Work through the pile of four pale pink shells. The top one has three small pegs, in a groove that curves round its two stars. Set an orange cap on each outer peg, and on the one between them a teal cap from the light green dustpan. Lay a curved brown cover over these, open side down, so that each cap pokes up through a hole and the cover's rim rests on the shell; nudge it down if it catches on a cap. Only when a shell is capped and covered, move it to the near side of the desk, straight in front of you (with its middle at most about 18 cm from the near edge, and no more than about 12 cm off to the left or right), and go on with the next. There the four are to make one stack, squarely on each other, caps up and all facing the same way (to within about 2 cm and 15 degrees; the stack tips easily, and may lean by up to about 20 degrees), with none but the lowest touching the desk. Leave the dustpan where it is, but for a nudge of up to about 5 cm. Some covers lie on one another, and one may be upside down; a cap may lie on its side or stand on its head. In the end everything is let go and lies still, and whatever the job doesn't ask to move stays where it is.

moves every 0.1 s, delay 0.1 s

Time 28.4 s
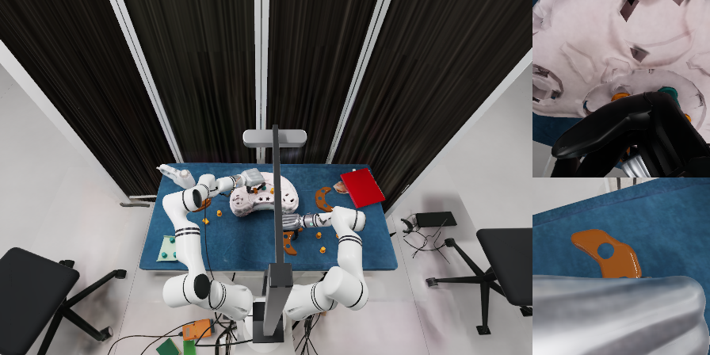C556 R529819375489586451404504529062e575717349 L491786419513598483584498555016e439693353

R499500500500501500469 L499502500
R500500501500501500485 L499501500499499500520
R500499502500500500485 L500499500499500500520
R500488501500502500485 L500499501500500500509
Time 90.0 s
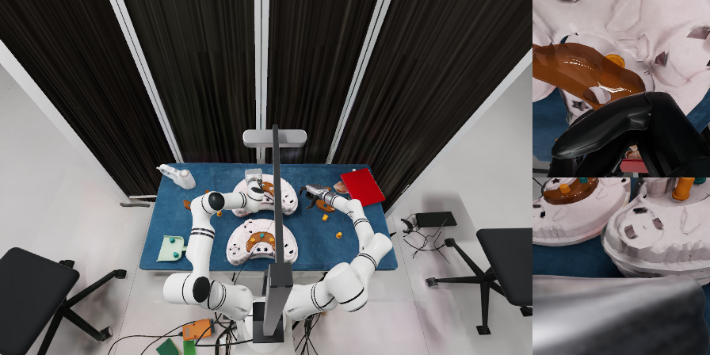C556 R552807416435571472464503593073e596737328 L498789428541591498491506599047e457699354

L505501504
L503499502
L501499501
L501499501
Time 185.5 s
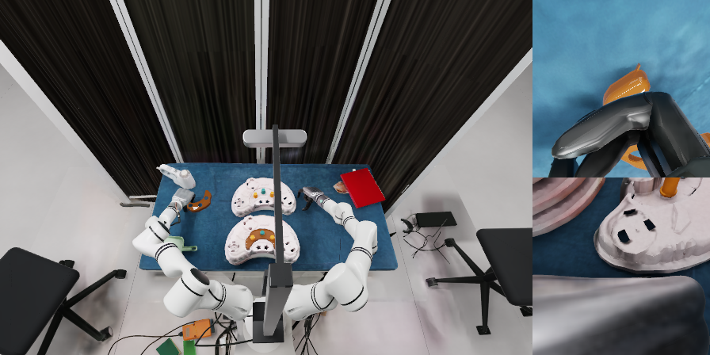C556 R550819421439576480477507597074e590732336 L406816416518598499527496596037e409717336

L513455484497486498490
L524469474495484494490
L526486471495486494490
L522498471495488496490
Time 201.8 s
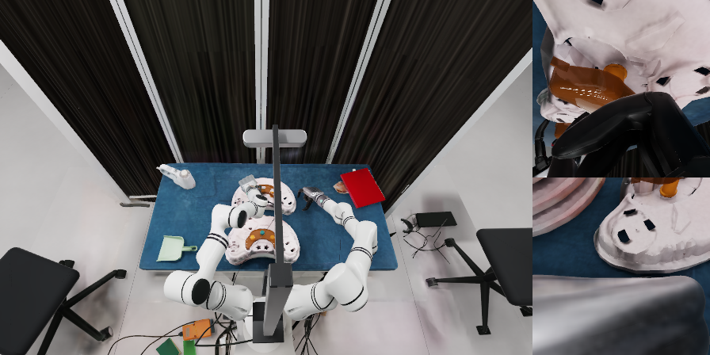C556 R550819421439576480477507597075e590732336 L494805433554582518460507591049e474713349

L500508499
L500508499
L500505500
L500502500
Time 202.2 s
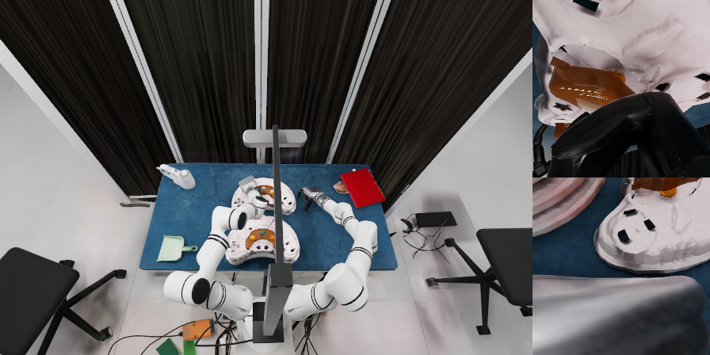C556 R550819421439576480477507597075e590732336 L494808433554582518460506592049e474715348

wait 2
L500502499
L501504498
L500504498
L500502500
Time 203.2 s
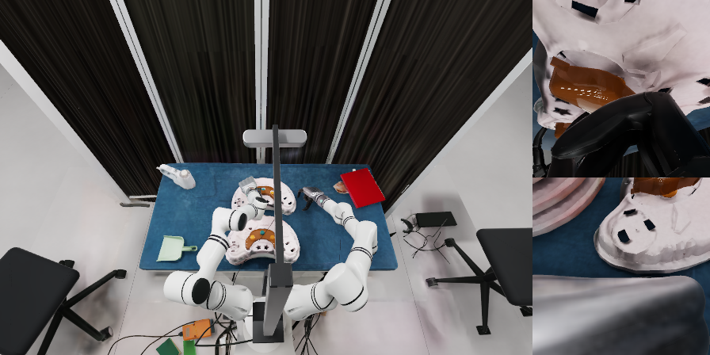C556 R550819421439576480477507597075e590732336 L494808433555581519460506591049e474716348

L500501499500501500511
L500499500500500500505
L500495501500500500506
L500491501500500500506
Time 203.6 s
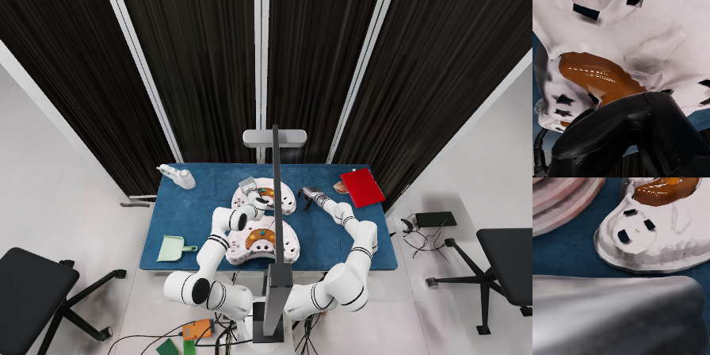C556 R550819421439576480477507597075e590732336 L494809433554582518461506592054e474716348

L501489500500500499507
L501488500500500499506
L500493500500500500505
L500497501
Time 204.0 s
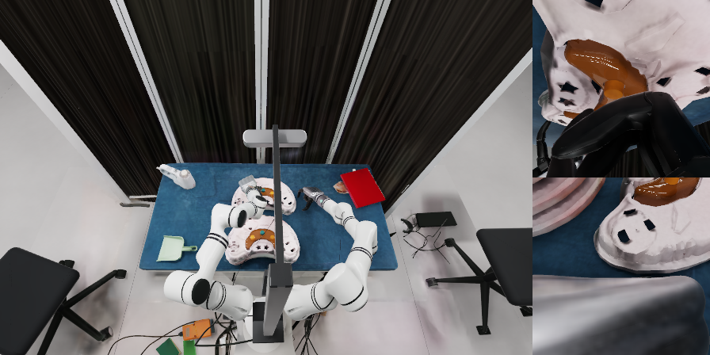C556 R550819421439576480477507597075e590732336 L494805433555582518461506592057e474712349

hold
hold
L499493498501502499500
L498486497501505498500
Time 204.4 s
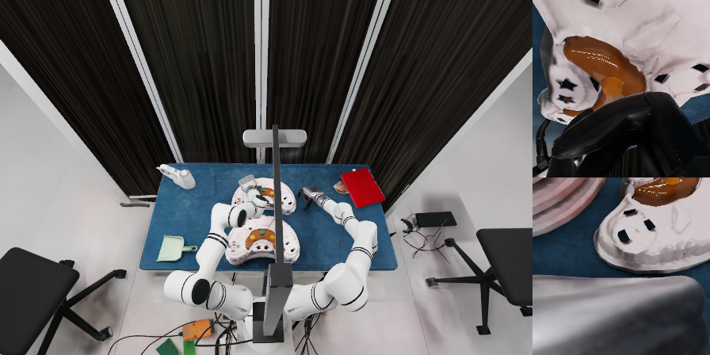C556 R550819421439576480477507597075e590732336 L494804433556581519461506592057e472709350

L490489493501511498506
L485497489502515495506
L478506483501517496508
L477507483501517496507
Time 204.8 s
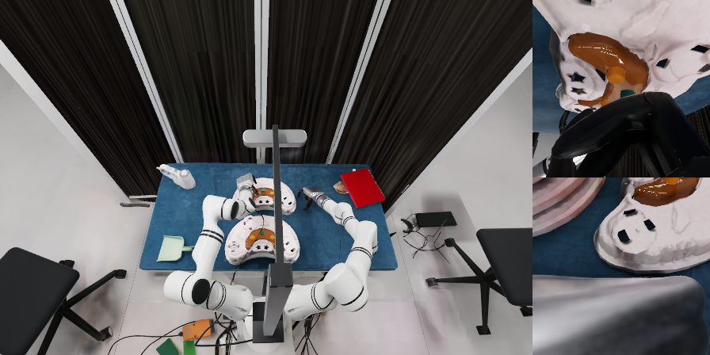C556 R550819421439576480477507597075e590732336 L491800431563577512477504597059e465703352

L477505485502516495507
L475505485502516494506
L469508487500513497509
L463511488499510500508
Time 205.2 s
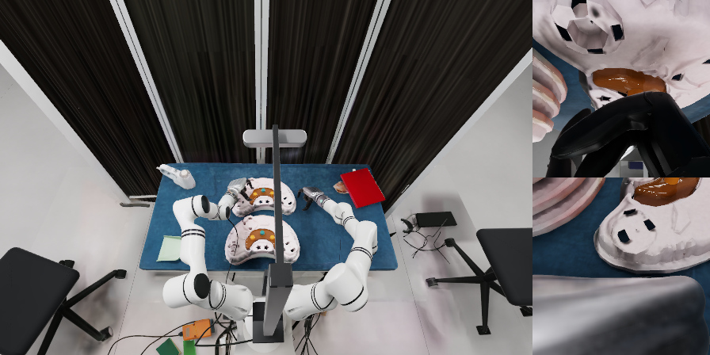C556 R550819421439576480477507597075e590732336 L483803424569572497503502600064e442705353

L466510491500508500506
L465511492499506501507
L464512492498505503507
L464513493499504504505
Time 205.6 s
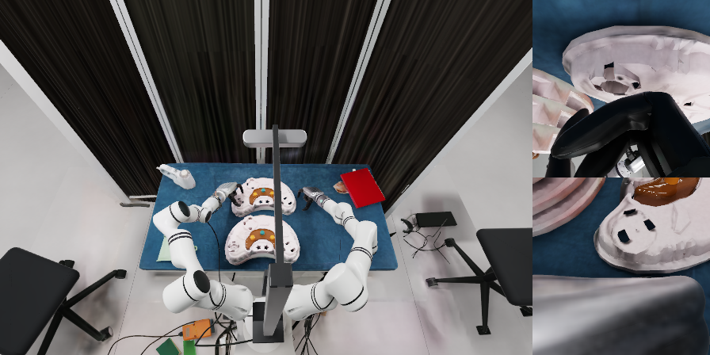C556 R550819421439576480477507597075e590732336 L470807420568572487515503599068e426711349

L467513494499504504506
L472512494499504503507
L476511494499504503506
L481510495499503503500
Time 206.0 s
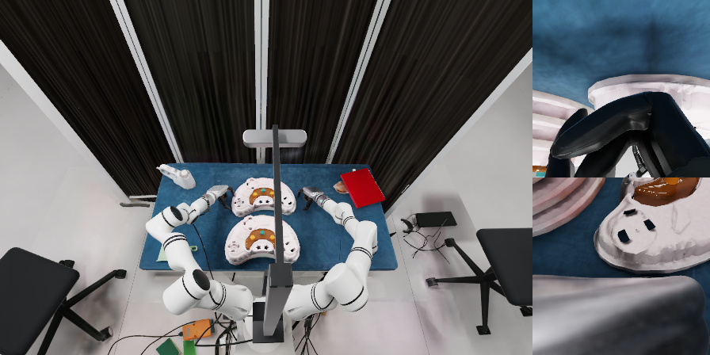C556 R550819421439576480477507597075e590732336 L457812417564575482521506598071e420714346

L485508496500503503500
L492504497
L495506497
L498508498
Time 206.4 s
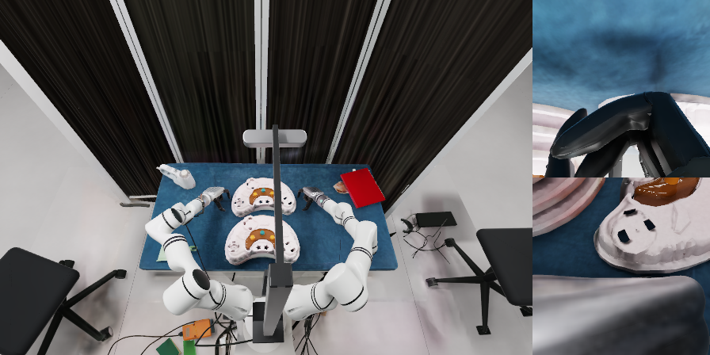C556 R550819421439576480477507597075e590732336 L453814417561577481523506597071e420716345

L498510497499501500500
L498509498
L498508498
L498509498499501500500
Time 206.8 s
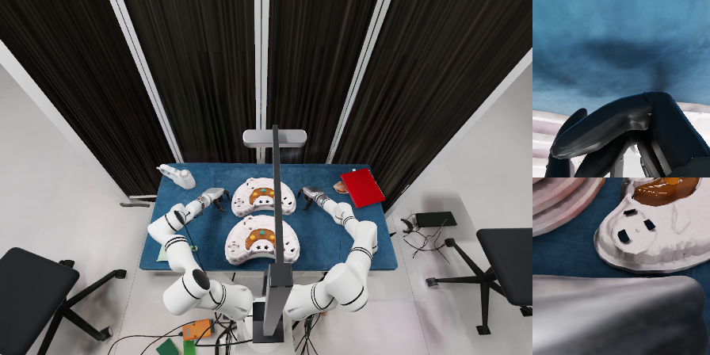C556 R550819421439576480477507597075e590732336 L452817417561577480524506597072e421719345

L499507498
L498504498
L499501498
hold
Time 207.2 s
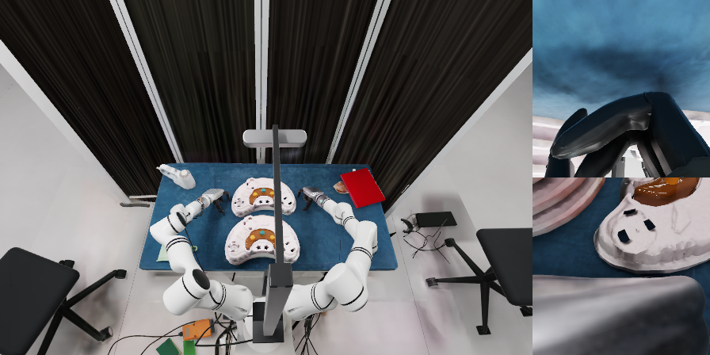C556 R550819421439576480477507597075e590732336 L452818416561576479525506597072e422721345

hold
L500501498
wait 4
R497501500 L502501500
R495502500 L504502500
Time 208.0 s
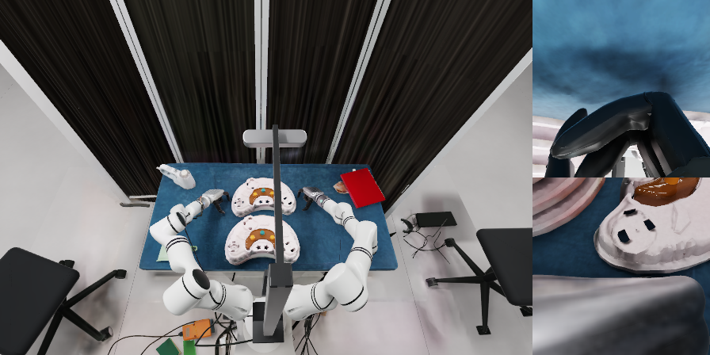C556 R550819421439576480477507597075e590732336 L452819416561576479525507597072e422721345

R494504500 L505503500
R495504500 L506503500
R498504500 L504503501
R498503500 L503503502
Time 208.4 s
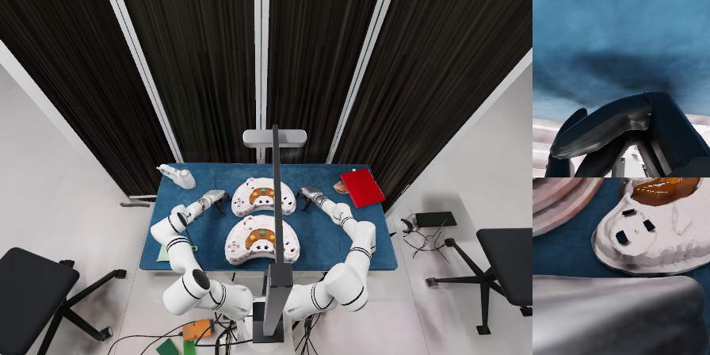C556 R549820421438576481478507597075e589733336 L453820416561576479525507597072e423722345

R498502499 L502502500
R499502499 L501502499
R499502499 L501502498
R499502498 L501502498
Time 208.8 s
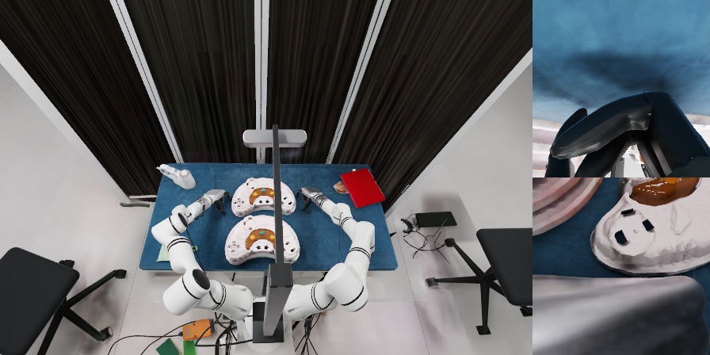C556 R549820421438576481477506597075e589733336 L453820417561576479525506597072e423723345

R499502498 L501502498
R499502498 L501502498
R499502498 L501502498
R499502498 L501502498
R498499498 L502500498
R498497498 L502497499
R497497499 L504498499
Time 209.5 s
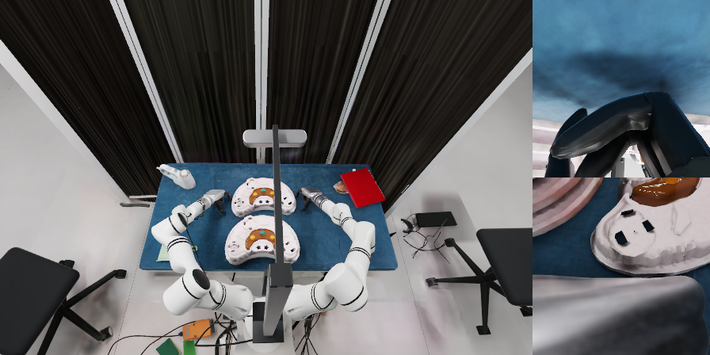C556 R547820421438576480477507597075e589733336 L453820416561576479525507597072e423722345

R499499501 L505499501
R496500500500500501500 L506499501
R492499499 L508499501
R487497498500498502500 L511497501501502498500
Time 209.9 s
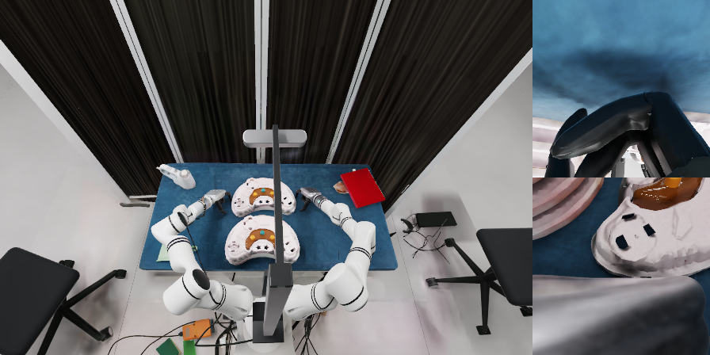C556 R547820421438576480477507597075e589733336 L455820416561577479525507597072e423722345

R483496497500496503500 L514495501501502497500
R478494495500495505500 L519493500502503496500
R471493493500494506500 L523491500502503495500
R472485493500495506500 L522483501502503495500
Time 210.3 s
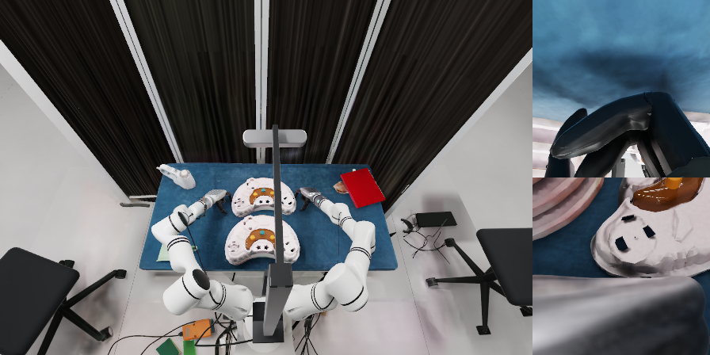C556 R547820421439576480477507597075e590732336 L455820416560577479525507597072e423720346

R473478493499495506500 L521476501501503495500
R473467492499494507500 L522465503502503495500
R473461492500493506500 L521458502502503495500
R473457491500494506500 L521454502502503494500
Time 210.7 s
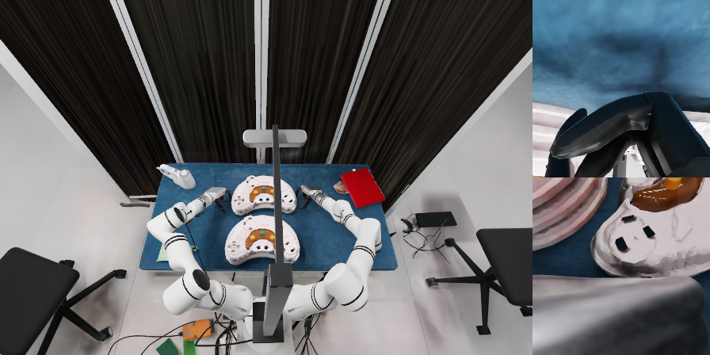C556 R547812421438576479477507597075e593726337 L455812416560577478526507596072e421713346

R473457490499494506500 L521454502502504495500
R474457490499493506500 L522454502502504495500
R474457490500493506500 L521454501502504495500
R473458486499493506500 L521456497502504495500
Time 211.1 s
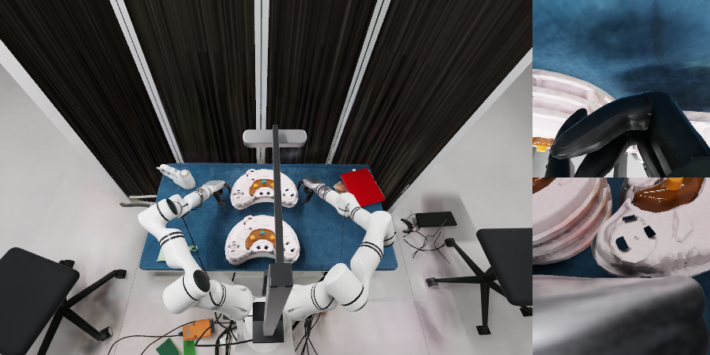C556 R547797421437575479476507597075e599714337 L455797416561576478527506596072e419699346

R473459482499493506500 L521457493502505495500
R474469470499493506500 L520467482501505495500e489474488
R475478459499493507500 L519475472502505496500e485479485
R476485464499493507500 L520482476502504495500
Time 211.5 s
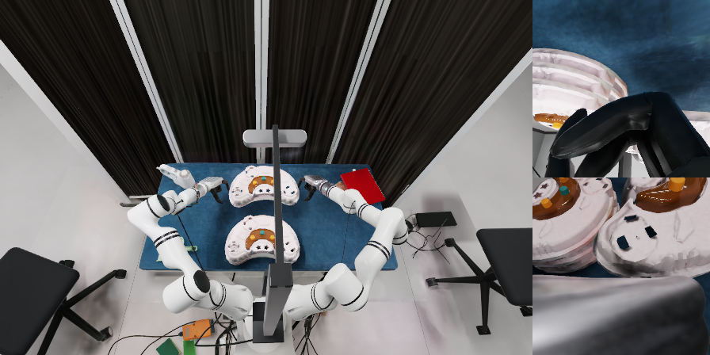C556 R547786413436574477473507596075e605704332 L454786409560577477529506595072e416688342

R477488465500493506500 L520486476501503494500
R478491459500494506500 L520488471502504494500
R478492460499494507500 L520490471502503494500
R479491461499494507500 L519490472502503494500
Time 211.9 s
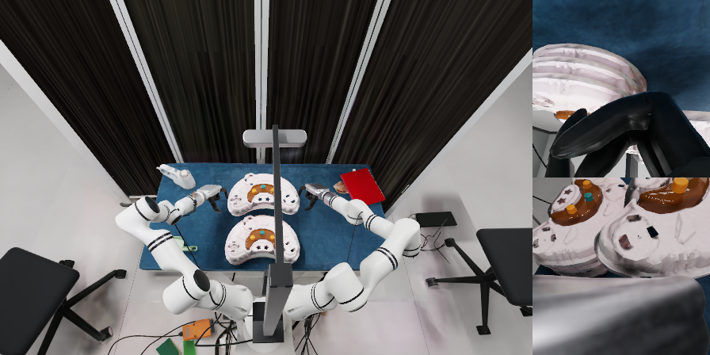C556 R547785401435572476471506596075e612705323 L454785398560576476530506595072e411683337

R479491458500494506500 L517491468501504494500
R478491460500494506500 L516492471501504495500
R479490460500494507500 L516492470502504496500
R480490458500493507500 L516492467502504495500
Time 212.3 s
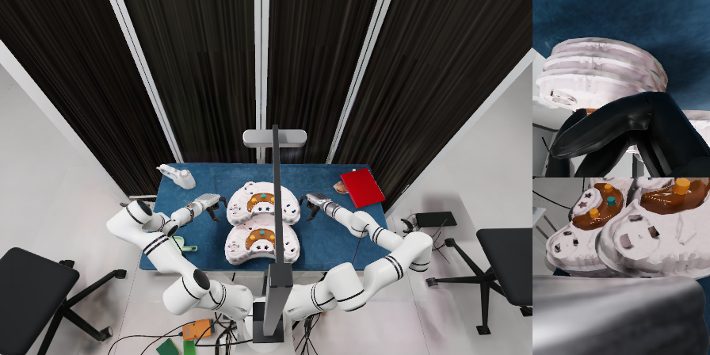C556 R547785388435571475469506595075e617707313 L454785386561575475532506594072e407681333

R479491461499493506500e507500479 L515493469501503495500
R479490461500494506500e506500478 L514493470501503496500
R480490457500494507500 L514493467501504496500
R481491459500493506500 L514493469500504496500
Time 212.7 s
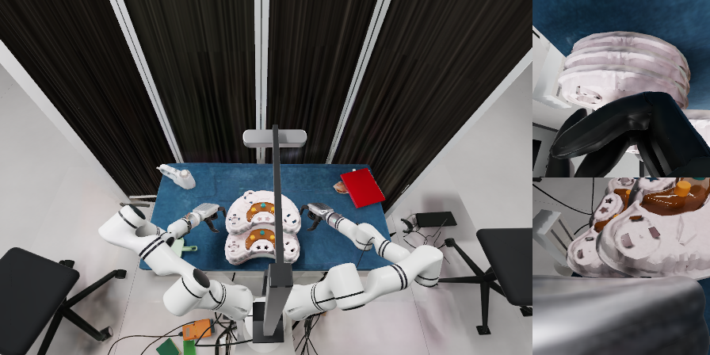C556 R547785375434570473468506594075e621708301 L453785373561574474534506594072e404681328

R481491459500493506500 L514493468501503496500
R481490458500494506500 L513493468501503496500
R481490461499494507500 L513494469500503495500
R481490475499495506500 L513493483501503496500
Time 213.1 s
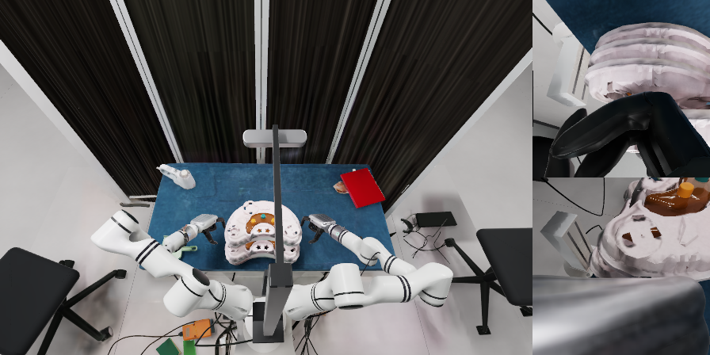C556 R548785362433569471465505594075e622708290 L453785360562574472535506594072e401681324

R481493479500495506500 L513496486501503496500
R482495477500494506500 L513498485502504496500
R481496477500495506500 L513500484501503496500
R481495480500495506500 L513499487500503497500
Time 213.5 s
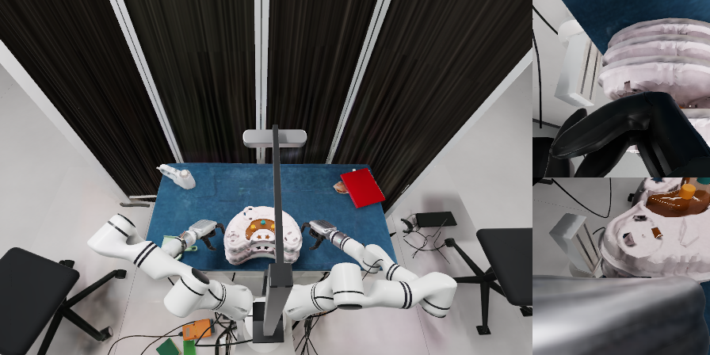C556 R548787357433568470464505593075e622709284 L453786355562573472536505593072e398683322

R482494484500495506500 L514498491500503497500
R482494488500495506500 L514499494501503496500
R483497491500496505500 L515500495501503496500
R482498491500495506500 L514501496501503496500
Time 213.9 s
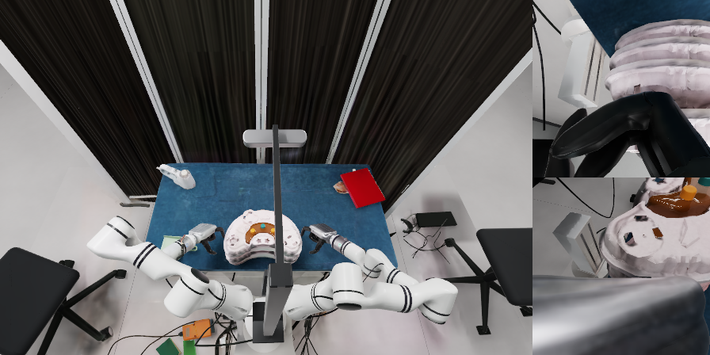C556 R548788354433568469463505593075e621711281 L453788353562573471536506593072e397685322

R482498491500495506500 L514501497501503496500
R482497490500495506500 L514501497501503497500
R482494491500496506500 L514498498501503497500
R481491492500496505500 L513495499501503496500
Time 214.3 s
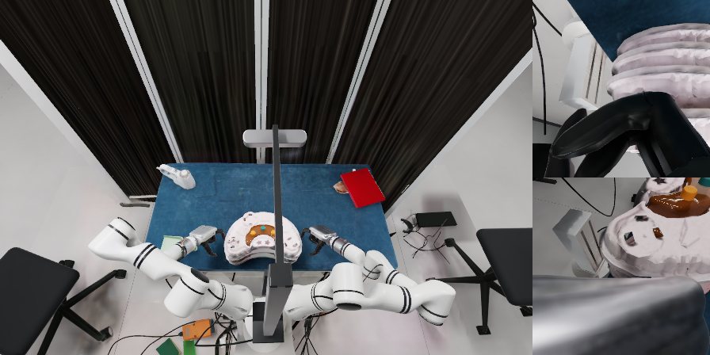C556 R548791353433567469462505592075e621713281 L453791352562573471536506593072e397688322

R481490493500496505500 L513494499501503496500
R481490493500496505500 L513495499502503497500
R481490493500496505500 L514494499502502497500
R481490493500496505500 L514494499501502497500
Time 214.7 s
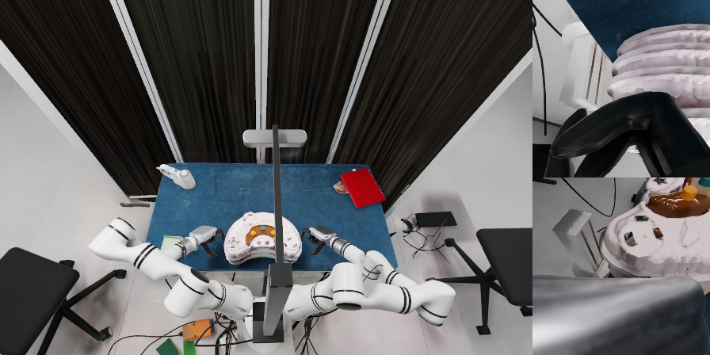C556 R548791353433567469462505592075e621713281 L453791352562573471537505593072e397688322

R482490493500496505500 L514494499501502496500
R482490493500496505500 L514494499501503496500
R482490493500496505500 L514494500501503497500
R482490493500496505500 L514494500501503497500
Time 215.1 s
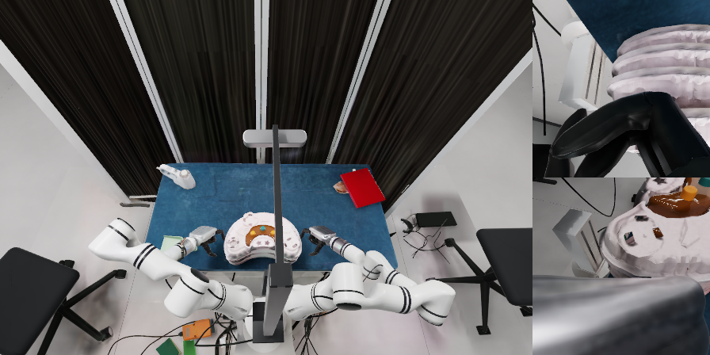C556 R548791353433567469462505592075e621713281 L453791352562573471536505593072e396688322

R482490493500496505500 L514493499501503497500
R482489493500496505500 L514493499501503497500
R482489493500496505500 L514493499501503497500
R482490493500496506500 L514494499501503496500
R482490494500496506500 L514494499501503496500
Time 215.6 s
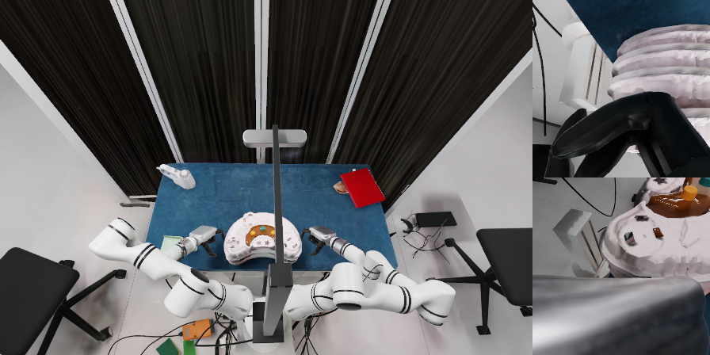C556 R548791353433567468462505592075e621713281 L453791352562573471536506593072e397688322

R481490494500496505500 L514494499501503497500
R481489494500496505500 L514494499501502497500
R481489493500496506500 L514494499501502497500
R482489493500496506500 L514493499501503497500
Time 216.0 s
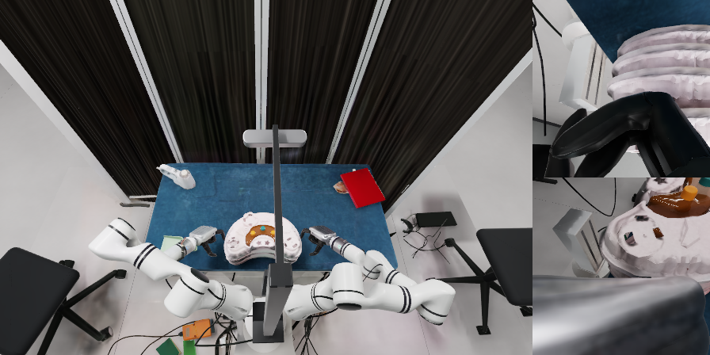C556 R548791353433567468462505592075e621713281 L453791352562573471536506593072e397688322

R482490493500496506500 L514493499501503496500
R482490493500496505500 L514493499501503496500
R481489493500496505500 L514494499501503497500
R481489493500496505500 L514494499501503497500
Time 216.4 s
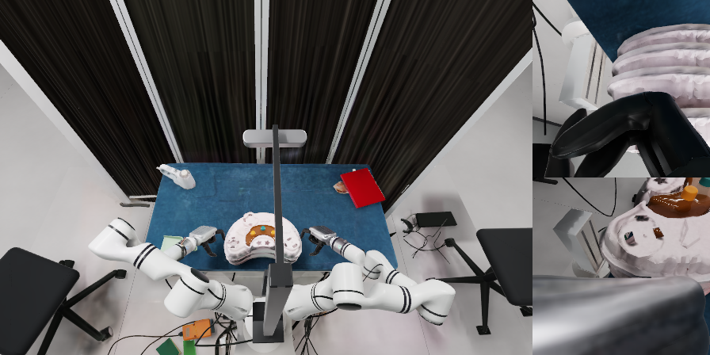C556 R548791353433567468462505592075e621713281 L453791352563572471536506593072e397688322

R481490493500496506500 L514494499501503497500
R481490493500496506500 L514494499501503497500
R481490493500496506500 L514494499501503497500
R481489493500496505500 L514494499501502497500
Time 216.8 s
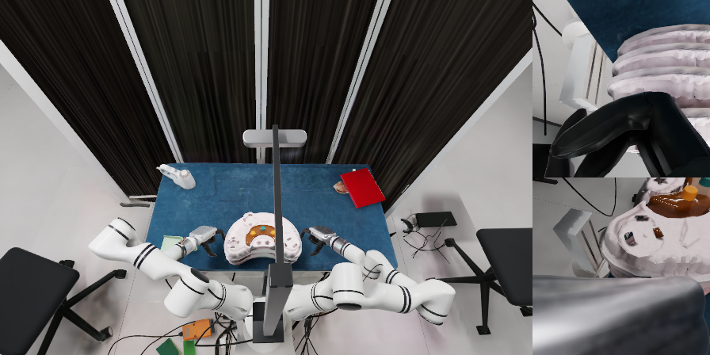C556 R548791353433567468462505592076e621713281 L453791352562573471536506593072e397688322

R481489493500496505500 L514494499501502497500
R481489493500496505500 L514493500501503496500
R482490492500497506500 L514493500501503496500
R481490492500496506500 L513494499502503497500
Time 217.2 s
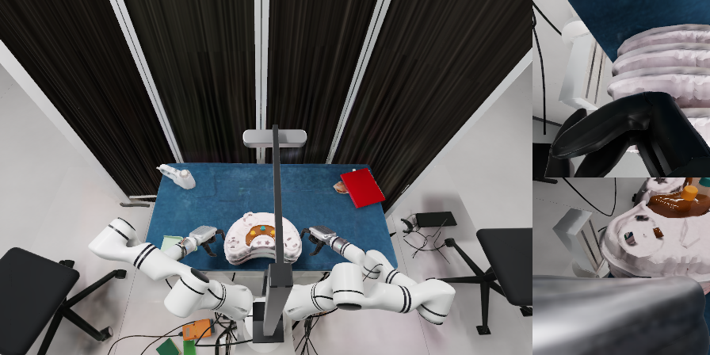C556 R548791353433567468462505592076e621713281 L453791352563572471536506593072e397688322

R481489493501496505500 L513494499502503497500
R482489494501496505500 L514494499501503497500
R482489494500496505500 L514494499501503497500
R482490494500496505500 L514494499501503497500
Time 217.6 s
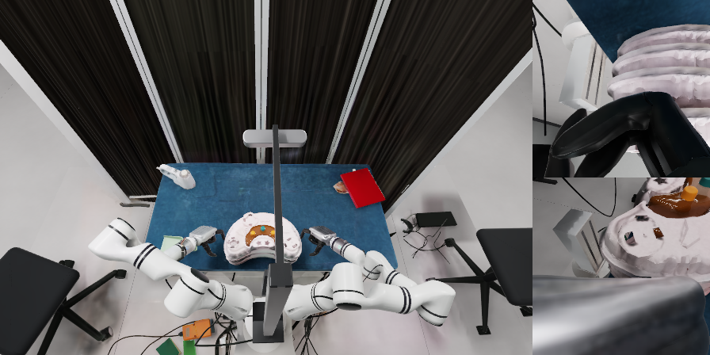C556 R548791353433567468462505592076e621713281 L453791352562573471536506593072e397688322

R482490494500496505500 L514494499501503497500
R482490493500496506500 L514494499501503496500
R482490493500496506500 L514493499501502496500
R482490493500496505500 L514494499501503497500
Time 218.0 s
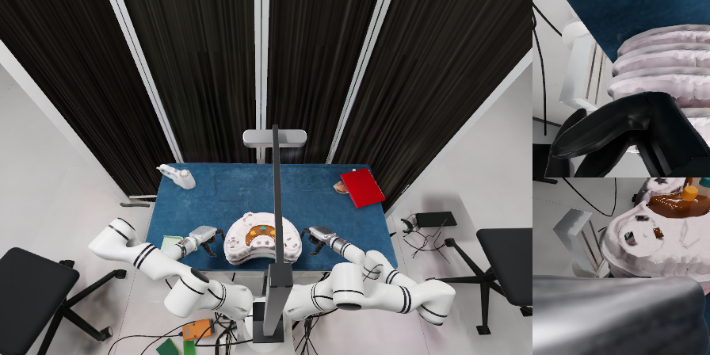C556 R548791353433567468461505592076e621713281 L452791352563572471536506593072e397688322

R482490494500497505500 L514494500501503497500
R482490494500497505500 L514493500501503497500
R481490493500496506500 L514494500501502497500
R481490493500496506500 L514494499501502497500
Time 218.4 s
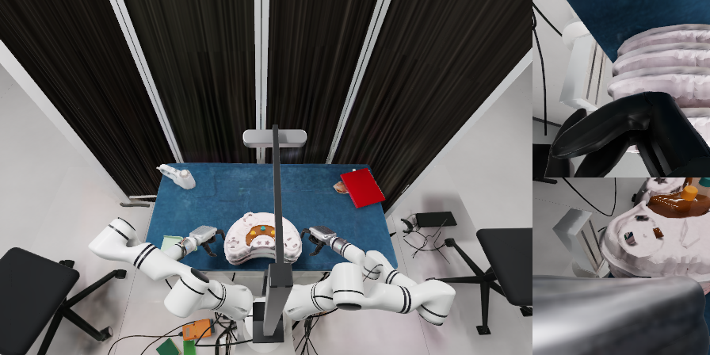C556 R548791353433567468462505592076e621713281 L453791352562573471537506593072e397688322

R482490493500496505500 L514493499501503496500
R482492492503496505500 L514496499504503496500
R481495491505497505500 L513499498507503497500
R480497491506497506500 L513502498507503496500
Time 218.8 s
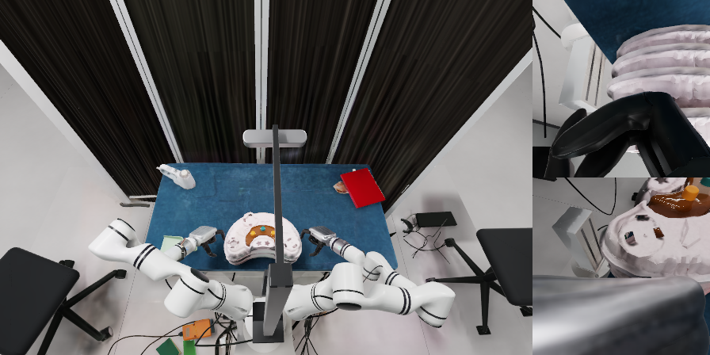C556 R548792353433568470461503592076e620715279 L452791352562574473537503593072e396690322

R481499493507497506500 L514504499507503495500
R482499494505497506500 L514505500506503496500
R482499494502497505500 L515504500503503496500
R484496496501497504500 L513500501502503497500
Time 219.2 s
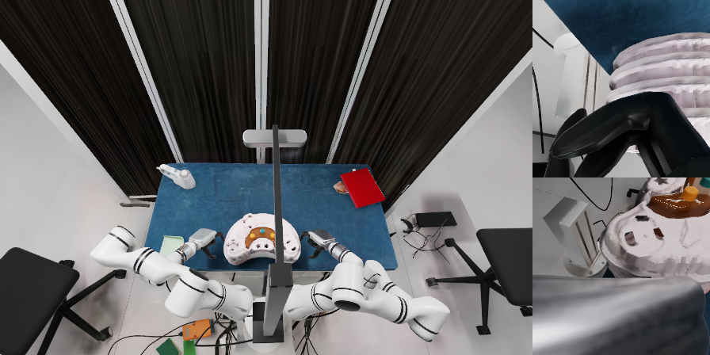C556 R547796352433570475462497592076e617722272 L452796351562575478537497593073e394698320

R486494497501497504500 L512496501501502497500
R490495499501498503500 L509496501501501498500
R494497500501499502500 L506497502
R498497501500499501500 L503498502501500499500
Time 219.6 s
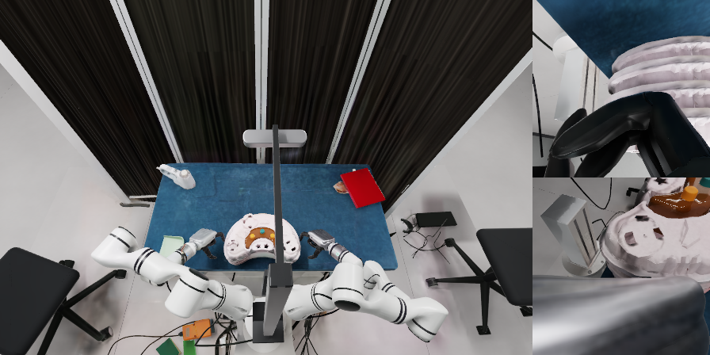C556 R547797352433570475462496593076e616723272 L452797352563575478537497593073e394699320

R501499501500500500500 L500499503
R507499501 L494499502
R513499501 L488499502
R519498499 L481498500
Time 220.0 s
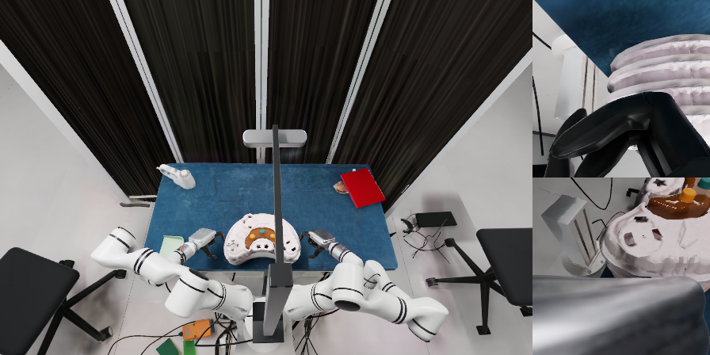C556 R548796353433570475462496592076e617722271 L451796352564574478537496593073e393698320

R521496497 L480496498
R527490496 L473491496
R532486496 L468486495
R528488497 L471488497
